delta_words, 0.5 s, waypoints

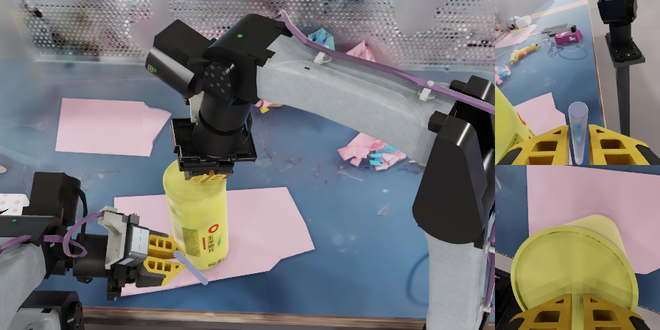R -64 582 489, -25 96 13, 95 22 23, 3. L -97 646 389, 98 21 5, 1 23 -97, 9. Camera 779, 0 76 66, 100 0 0

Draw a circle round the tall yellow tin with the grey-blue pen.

R right 12 down 27 near 6 tipnear 3 tipright 5 open 1 L right 2 up 6 away 12 tipaway 5 cw 3 close 9
